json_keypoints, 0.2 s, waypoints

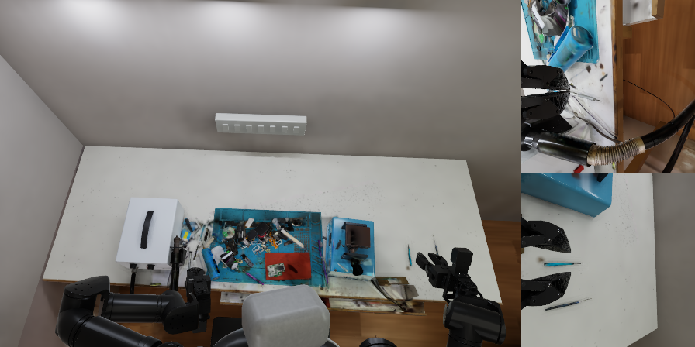R 372 -529 137, 68 2 -74, 0 -100 -3, 31. L 299 302 52, 53 32 -79, -17 95 27, 0. Camera 65 32 1353, 45 3 -90, 5 -100 -1
{"right": {"points": [291.2, -532.1, 225.6, 372.4, -503.7, 138.2, 372.4, -554.7, 136.5]}, "left": {"points": [235.4, 263.8, 146.0, 297.3, 311.2, 54.2, 300.6, 292.2, 48.8]}}

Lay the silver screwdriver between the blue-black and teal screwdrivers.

{"right": {"points": [291.4, -532.3, 225.7, 372.6, -503.3, 138.3, 372.6, -555.5, 136.6]}, "left": {"points": [236.1, 264.8, 143.8, 296.1, 323.6, 55.5, 304.5, 282.9, 44.5]}}
